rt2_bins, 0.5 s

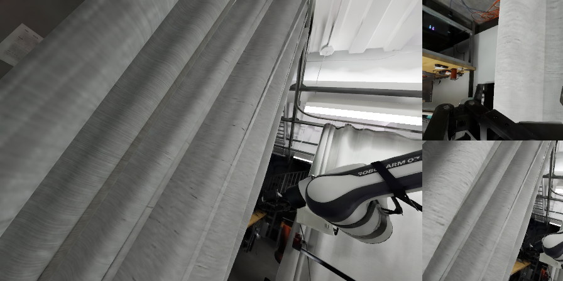R 471 -281 458, 71 -43 -56, 51 86 -1, 88. Camera 309 377 484, 66 -73 20, -73 -55 41

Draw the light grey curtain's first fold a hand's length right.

1 128 128 128 128 128 128 0
